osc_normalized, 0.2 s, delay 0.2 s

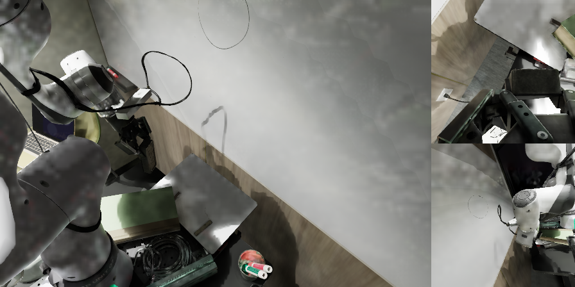R 300 238 127, 21 -45 -87, -89 -46 3, 50. Camera 31 -362 757, 50 51 -70, 71 -70 0

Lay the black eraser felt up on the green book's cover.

[0.010, -0.039, 0.050, 0.124, 0.146, 0.121, 0.77]
